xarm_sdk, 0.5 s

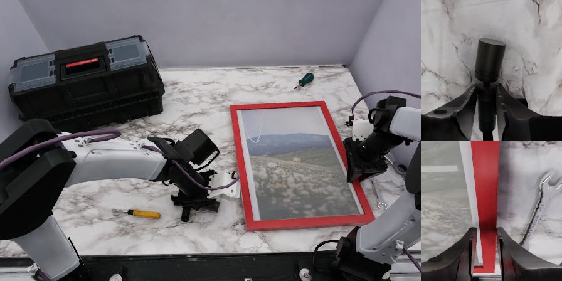R 249 -416 32, 19 1 -98, 3 -100 -1, 24. L 188 23 23, -7 -46 -89, -99 15 0, 23. Camera -115 0 707, 60 -1 -80, -3 -100 -1
right.set_servo_cartesian([249.1, -415.6, 32.0, -179.6, -10.8, 1.6])
right.set_gripper_position(235)
left.set_servo_cartesian([187.9, 22.8, 23.2, 179.9, -27.5, -98.4])
left.set_gripper_position(230)

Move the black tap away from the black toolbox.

right.set_servo_cartesian([249.1, -415.6, 32.0, -179.5, -10.7, 1.5])
right.set_gripper_position(0)
left.set_servo_cartesian([188.8, 20.2, 24.4, 180.0, -28.0, -98.6])
left.set_gripper_position(0)
